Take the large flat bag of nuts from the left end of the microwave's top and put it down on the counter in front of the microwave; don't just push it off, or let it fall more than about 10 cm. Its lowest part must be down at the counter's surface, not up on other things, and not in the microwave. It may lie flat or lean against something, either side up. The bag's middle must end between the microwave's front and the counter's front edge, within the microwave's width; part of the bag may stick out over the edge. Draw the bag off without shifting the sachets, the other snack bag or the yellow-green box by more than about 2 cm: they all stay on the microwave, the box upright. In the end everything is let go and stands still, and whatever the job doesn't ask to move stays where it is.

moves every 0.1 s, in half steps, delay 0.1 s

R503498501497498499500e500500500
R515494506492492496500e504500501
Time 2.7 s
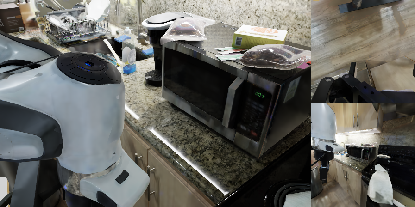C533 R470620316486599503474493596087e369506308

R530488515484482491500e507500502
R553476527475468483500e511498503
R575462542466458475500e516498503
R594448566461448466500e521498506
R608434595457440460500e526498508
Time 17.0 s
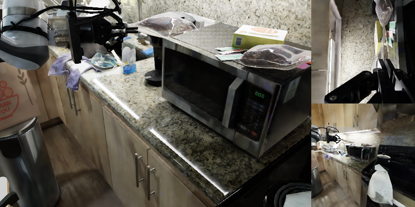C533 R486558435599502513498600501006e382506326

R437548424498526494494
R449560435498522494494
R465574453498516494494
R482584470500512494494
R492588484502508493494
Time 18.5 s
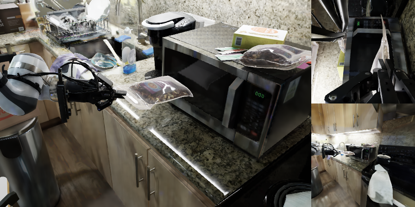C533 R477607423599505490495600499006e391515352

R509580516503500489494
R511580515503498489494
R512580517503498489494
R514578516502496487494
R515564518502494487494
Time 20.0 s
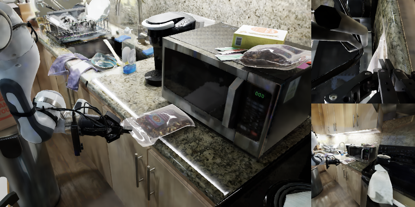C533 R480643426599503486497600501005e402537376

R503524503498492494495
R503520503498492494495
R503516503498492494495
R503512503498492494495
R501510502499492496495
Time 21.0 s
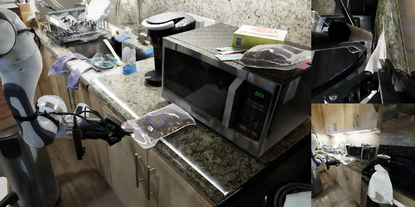C533 R481646426599500488500600500005e402540379

R495502497
R495502497
R495502497
R496502499
R496500499
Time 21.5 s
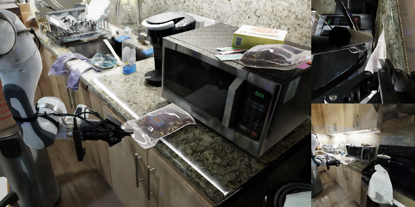C533 R481646426599499490501600500005e401541379

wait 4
R499500498499500503540
R499500498499500503540
R499498498498500501540
R503490497499502498532
R505488496499502498523
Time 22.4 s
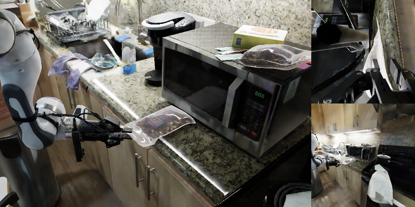C533 R480648426600501491499600500029e401540379

R505490496499502498515
R504494494499502498507
R504498494
R503498495
R503498497
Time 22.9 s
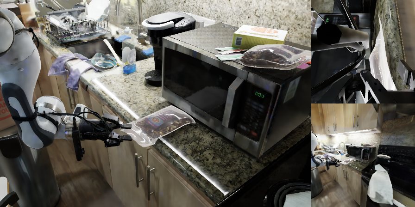C533 R480646426600501490499600501048e401540378

hold
hold
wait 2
R478502484
R455500466
R435492452
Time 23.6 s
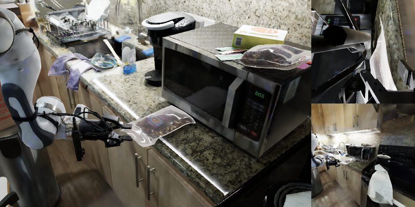C533 R480646425599500490500600500048e401539378

R430480449
R434470453
R450470464
R455450466
R456430464
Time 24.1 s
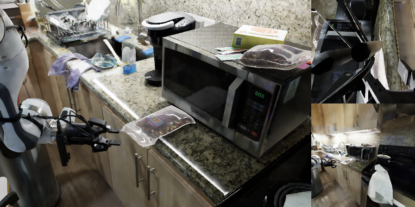C533 R470644418599500490500600498048e398535376

R465440472
R475454481
R484474489
R489488493
R492496496
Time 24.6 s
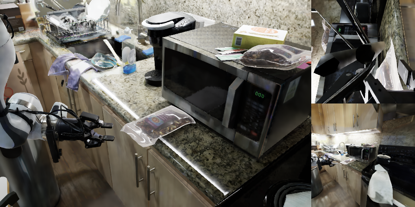C533 R466636415599500490500600499048e394528371

R491498499
R492498501
R494498502
hold
hold
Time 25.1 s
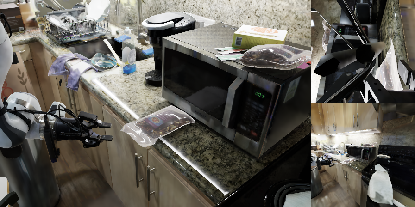C533 R465636414599500490500600499048e394528370

R503502497
R504504499
R504504499
R502502499
hold
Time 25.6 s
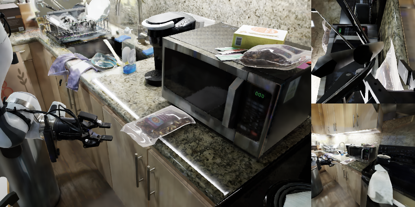C533 R465636414599500489500600500048e393528370

hold
hold
hold
hold
hold
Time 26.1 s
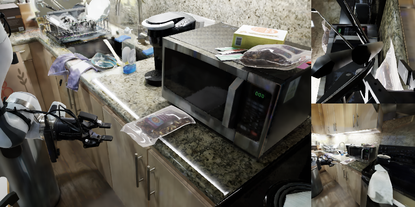C533 R465636414599500490500600500048e393528370

hold
hold
hold
hold
hold
